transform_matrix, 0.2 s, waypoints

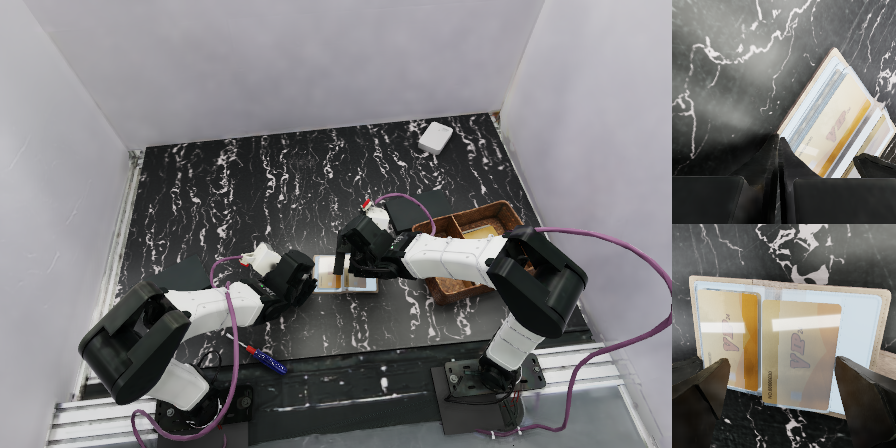R 271 -39 40, 53 24 -81, -4 -95 -31, 79. L 252 69 18, 63 -18 -76, 49 -67 56, 0. Camera -143 26 891, 54 -4 -84, -10 -99 -2
right matrix: 0.844 -0.045 0.534 0.271 -0.204 -0.948 0.243 -0.039 0.496 -0.314 -0.810 0.040; gripper: 0.079
left matrix: 0.605 0.489 0.628 0.252 0.723 -0.668 -0.175 0.069 0.334 0.560 -0.758 0.018; gripper: 0.000

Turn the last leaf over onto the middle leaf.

right matrix: 0.837 -0.031 0.546 0.273 -0.230 -0.926 0.300 -0.029 0.497 -0.376 -0.782 0.063; gripper: 0.078
left matrix: 0.611 0.499 0.615 0.250 0.715 -0.682 -0.157 0.072 0.341 0.535 -0.773 0.010
